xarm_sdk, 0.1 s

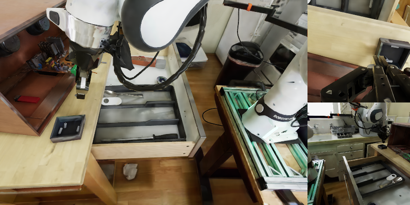R 691 80 98, 34 10 -93, -27 96 1, 6. Camera 494 381 414, -3 -67 -74, -100 -2 6
arm.set_servo_cartesian([691.0, 79.5, 97.9, 179.5, 20.9, -164.5])
arm.set_gripper_position(57)

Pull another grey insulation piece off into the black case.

arm.set_servo_cartesian([702.5, 112.9, 81.8, 179.9, 18.3, -167.3])
arm.set_gripper_position(0)
